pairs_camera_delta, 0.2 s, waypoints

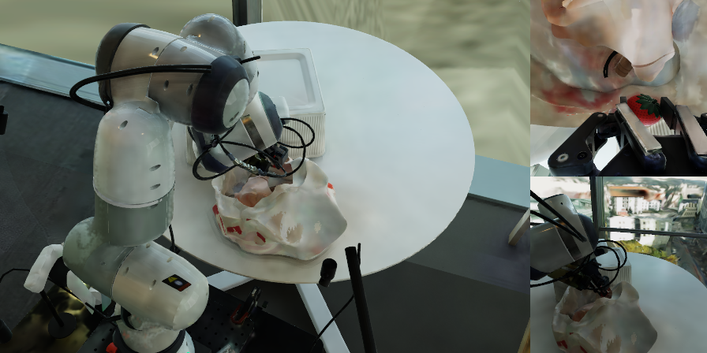R 16 -42 1445, 27 46 85, -78 -41 47, 42. Camera 1200, 1 -63 -77

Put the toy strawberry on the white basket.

position x=-18 y=-44 z=-68 rotation rx=-0.9 ry=+0.1 rz=-1.4 grip=-40
